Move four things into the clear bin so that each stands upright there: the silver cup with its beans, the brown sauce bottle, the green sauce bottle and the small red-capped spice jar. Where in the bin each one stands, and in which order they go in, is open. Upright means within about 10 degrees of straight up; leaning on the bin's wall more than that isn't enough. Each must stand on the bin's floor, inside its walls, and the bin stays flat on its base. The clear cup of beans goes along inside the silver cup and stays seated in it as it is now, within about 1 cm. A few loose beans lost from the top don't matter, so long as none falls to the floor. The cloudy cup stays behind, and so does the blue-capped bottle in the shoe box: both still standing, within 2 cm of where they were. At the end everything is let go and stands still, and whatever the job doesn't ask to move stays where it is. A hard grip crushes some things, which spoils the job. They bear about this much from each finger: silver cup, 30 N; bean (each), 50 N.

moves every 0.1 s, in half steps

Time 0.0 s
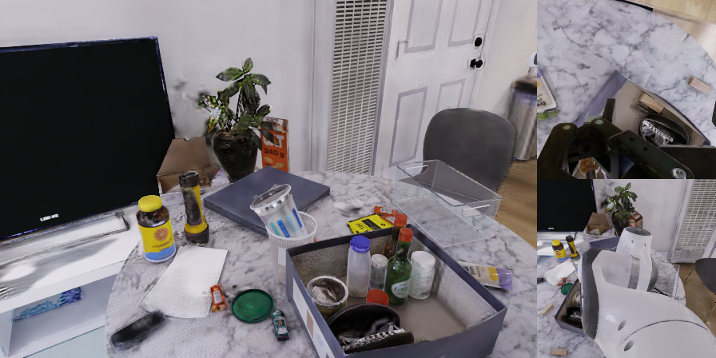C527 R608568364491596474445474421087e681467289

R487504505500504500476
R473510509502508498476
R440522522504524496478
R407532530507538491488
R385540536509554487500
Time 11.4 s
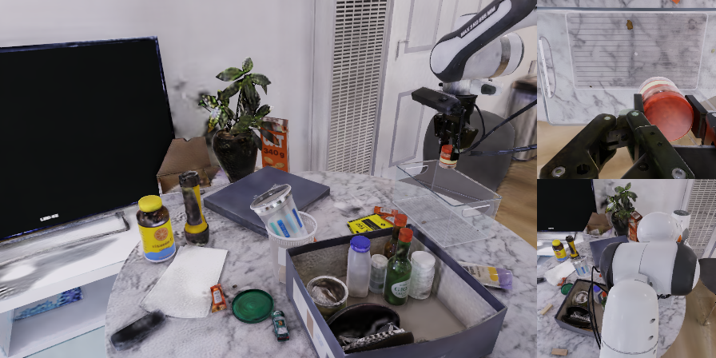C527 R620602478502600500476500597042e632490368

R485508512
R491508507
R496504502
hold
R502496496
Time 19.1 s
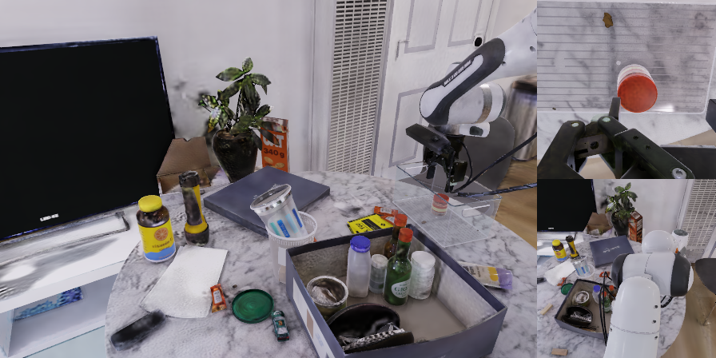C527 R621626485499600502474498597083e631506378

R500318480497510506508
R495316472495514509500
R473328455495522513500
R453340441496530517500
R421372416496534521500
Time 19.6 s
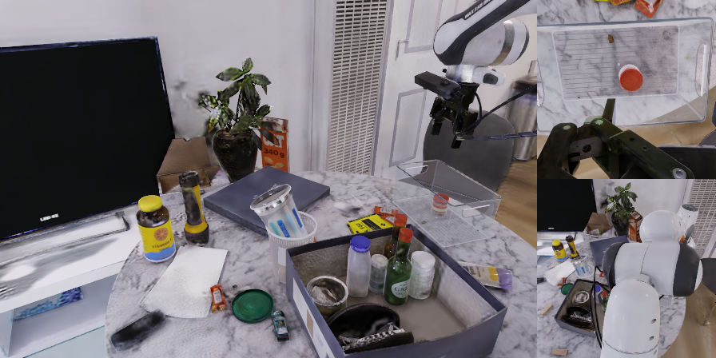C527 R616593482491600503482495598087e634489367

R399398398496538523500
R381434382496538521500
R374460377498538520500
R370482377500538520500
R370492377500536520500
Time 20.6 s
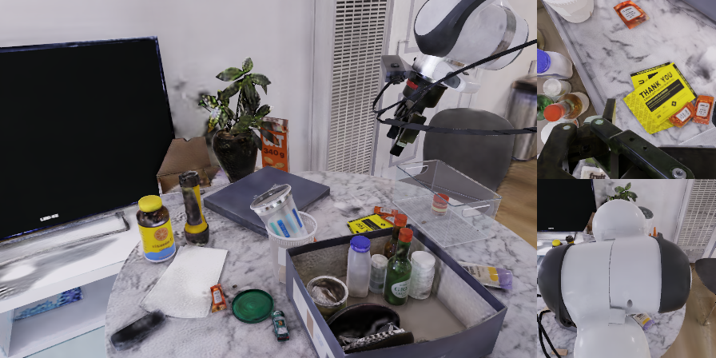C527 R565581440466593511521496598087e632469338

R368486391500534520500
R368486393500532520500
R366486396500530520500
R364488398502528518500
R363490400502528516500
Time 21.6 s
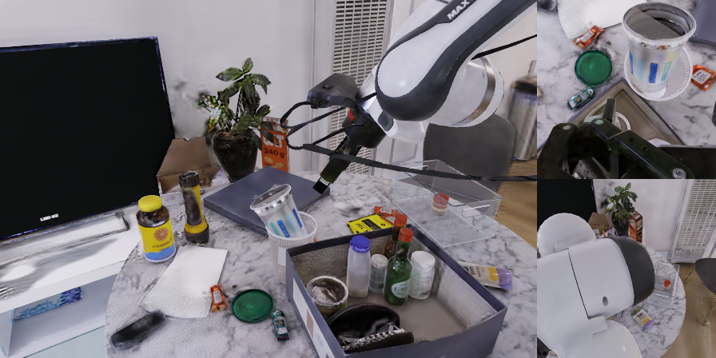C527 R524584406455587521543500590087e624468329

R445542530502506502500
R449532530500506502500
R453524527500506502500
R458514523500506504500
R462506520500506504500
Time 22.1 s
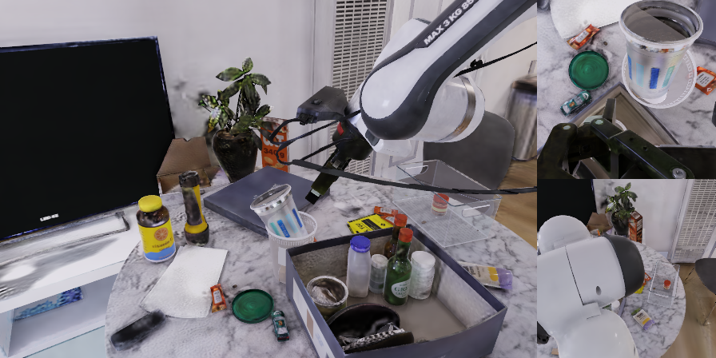C527 R521589408456587522543499590087e619471331

R466502518498506504500
R467500516498506504500
R467500516498504504500
R469500515498504504500
R473502513
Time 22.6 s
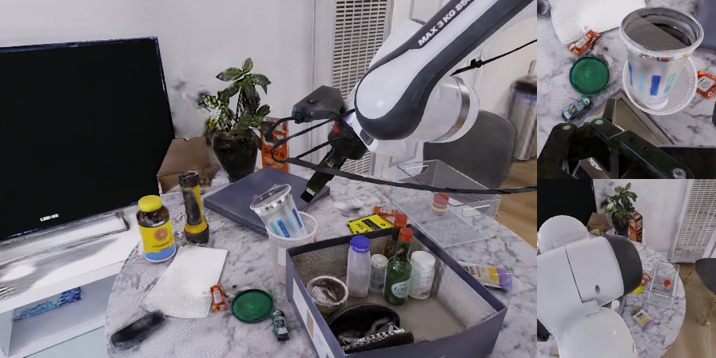C527 R518589409455587522544500590087e618472332

R483504512
R491504509
R498502504
hold
R502496498
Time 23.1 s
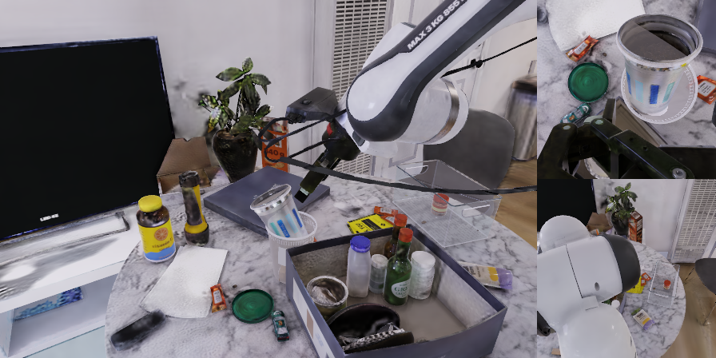C527 R516590410455586522545500589087e616473334

R502496496
R504496496
R504496496
R504496496
R504496498
R504496498
R504496498
R504496496
R504498496
R506500495
R506502495
R506502495
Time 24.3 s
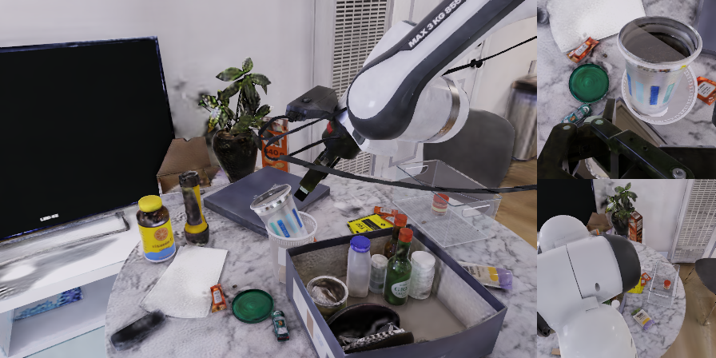C527 R516589410455586522545500589087e616473333

R504502498
hold
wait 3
R491514509
R482526518
R471546527502498500500
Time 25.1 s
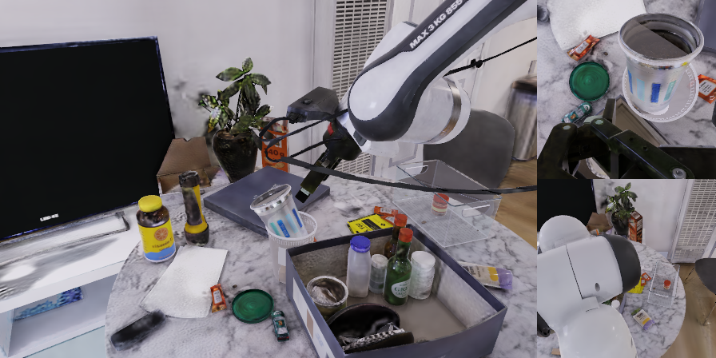C527 R517590410455587522545501589087e616474334

R460564538502496500500
R452572541
R448574544
R448570542
R450564538
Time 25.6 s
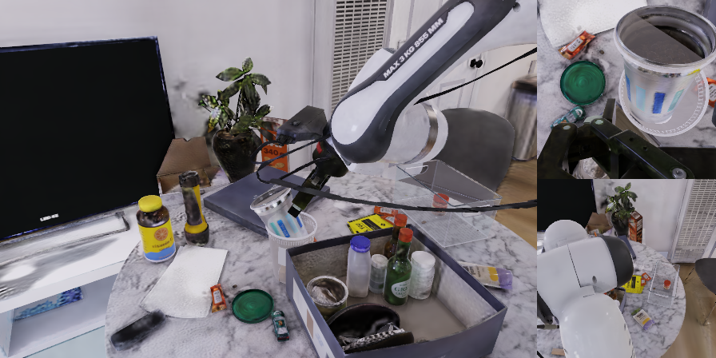C527 R513600413457587522544499590087e610480339

R453554535
R457548533
R467538526
R476532519
R482524516
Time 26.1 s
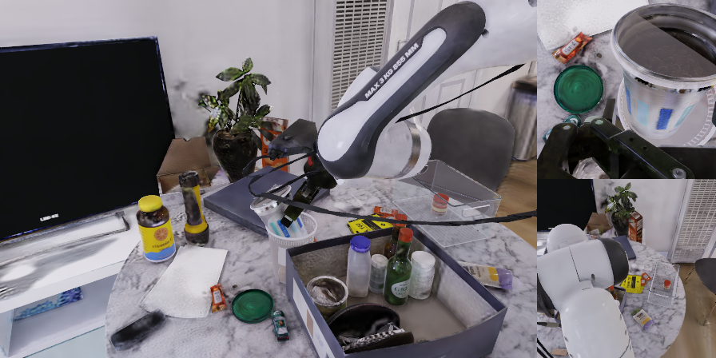C527 R509607414456587522543499590087e605485342

R484518516
R484512516
R484510518
R484510518
R484510516
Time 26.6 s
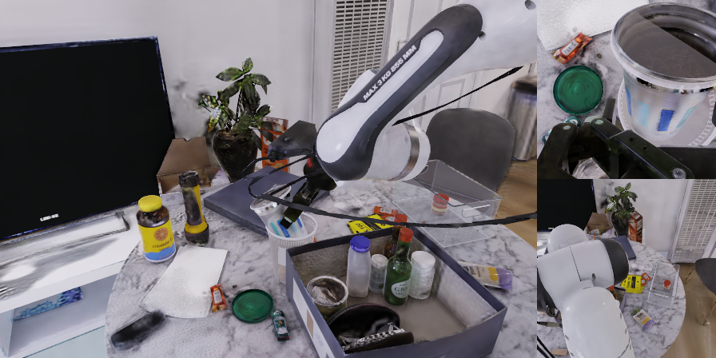C527 R509607415456587522543499590087e605486342

R488510515
R489510511
R493506507
R496502502
hold
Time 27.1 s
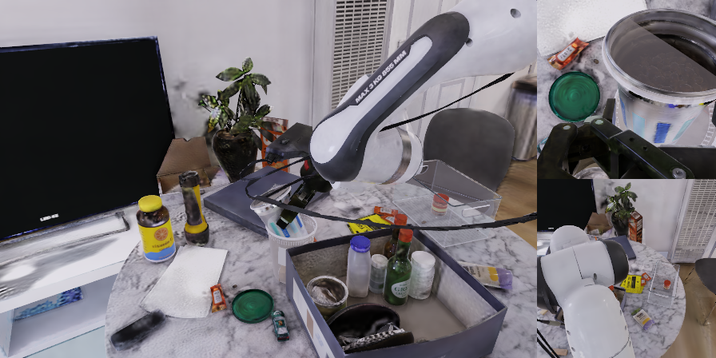C527 R507609417455586522544500590087e604488344

R502496496
R504496496
R504496498
R504496498
R504496498
R504496498
R504496498
R504496498
R504496498
R504498498
R506500497
R506500495
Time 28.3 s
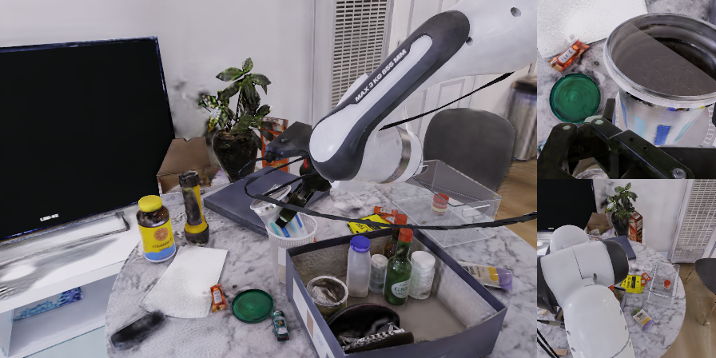C527 R507608417454586522544500590087e604488344

R506502495
R506502495
R504500498
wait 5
R492500505
R485498510
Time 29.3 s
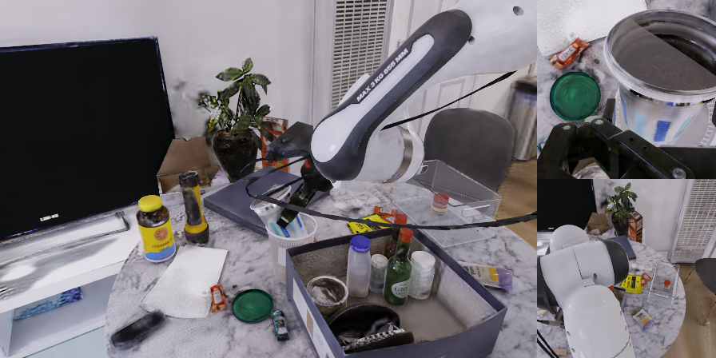C527 R508608417455586522544499590087e604487344

R475496513
R465492516
R460490516
R458490519
R458492519
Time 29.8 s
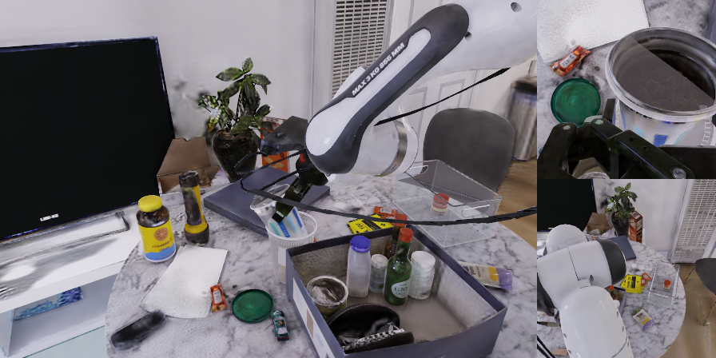C527 R505605418454586522543499590087e603487342

R458494521
R460498520
R462502520
R470508517
R475512515
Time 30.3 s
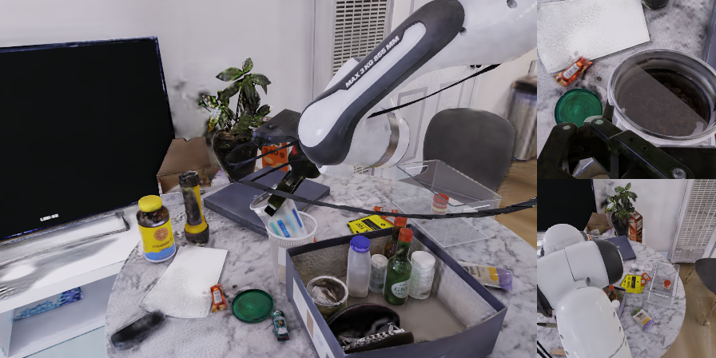C527 R501602419454586522543500590087e602488342

R479514514
R481516512
R481514512
R483514510
R487510507
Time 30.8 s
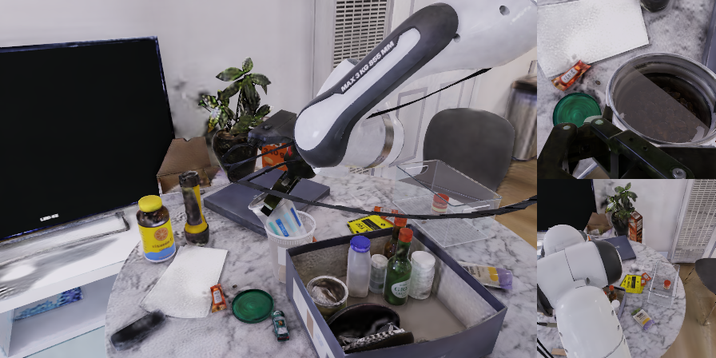C527 R499603420454586522543500590087e601490342

R494510505
R500508500
R502504500
hold
R502494498
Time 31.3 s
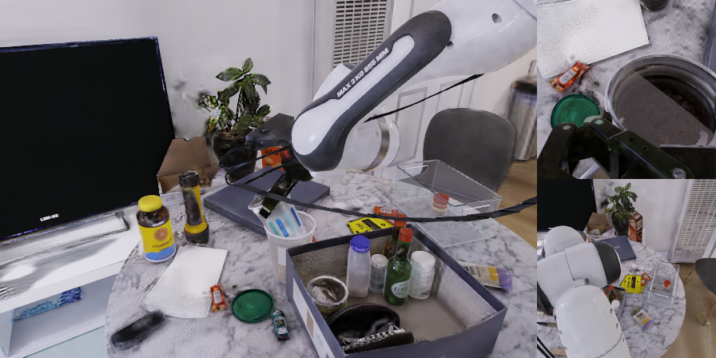C527 R498605421455587522544500590087e599491343

R502494498
R502494498
R502494498
R502494498
R502494498
R502494498
R502494498
R502494498
R502494498
R502494498
R502496498
R504498498
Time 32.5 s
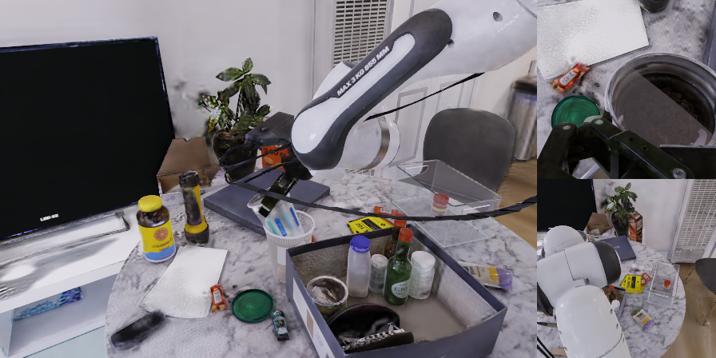C527 R498604421455586522544500590087e600491343

R504500498
R504500498
R504502498
R502492498
R500482500
R504472500
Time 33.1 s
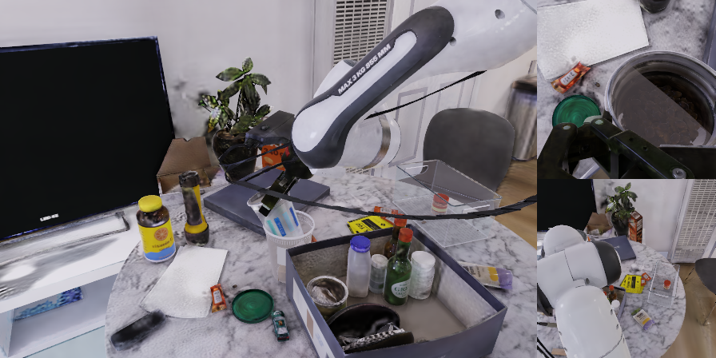C527 R498603421455586522543500590087e600490342

R508466499
R522464496
R535464492
R545464489
R551462487
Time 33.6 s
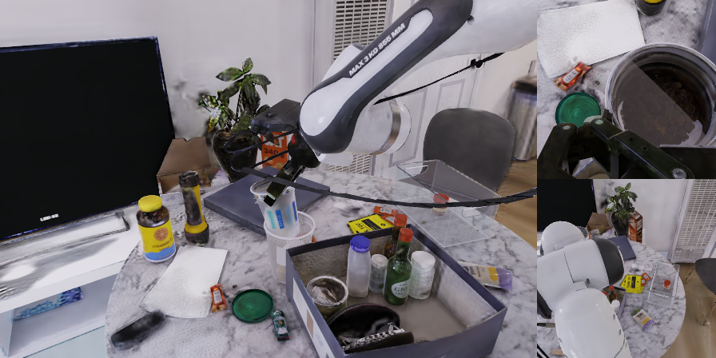C527 R502597420454586523544500590087e604485340

R545448487
R535436490
R534428498500498502500
R534426502
R552442513500494502500
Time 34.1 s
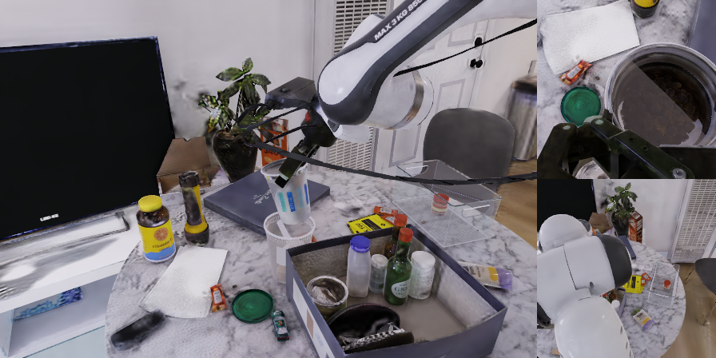C527 R507587420454586523544500590087e610478337

R569456521500490502500
R594476532500484502500
R611488540501480506500
R621494543501476508500
R625496545501474510500
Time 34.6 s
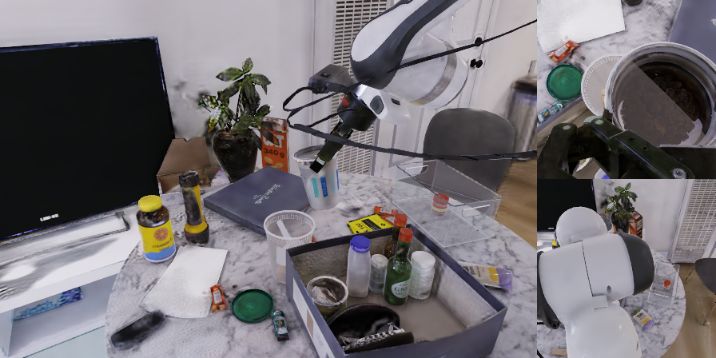C527 R524582426451585519538501592087e620473337

R625494543503472512500
R623492543503470512500
R621490543503468514500
R619490544503468514500
R618492548504466516500
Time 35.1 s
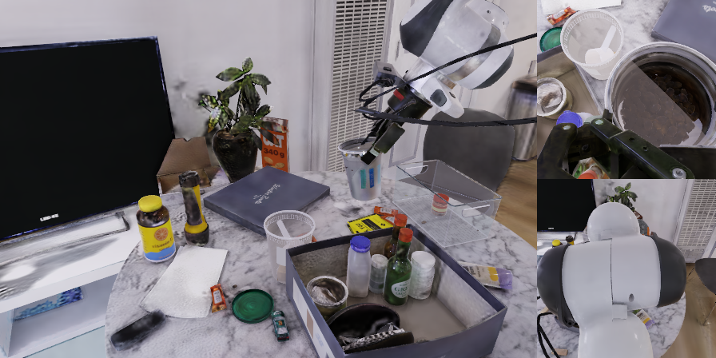C527 R552582436444582508519503598087e632470340

R618494550504466516500
R618494554504468516500
R617494558506468517500
R613492564506468517500
R612494571506468517500
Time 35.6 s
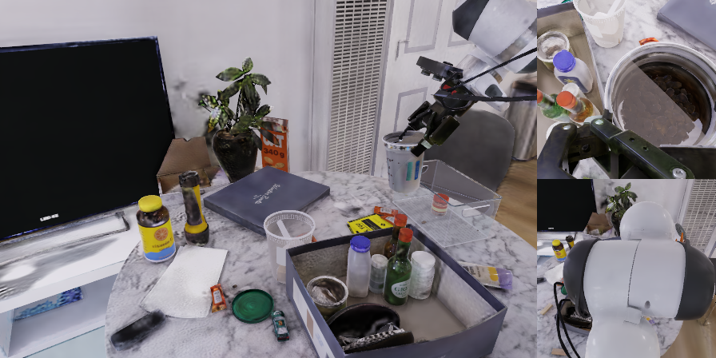C527 R577581442437577497500504600087e639470344

R613502576506470515500
R615510580505470512500
R617514582503472510500
R619516582503472510500
R613518580503474508500
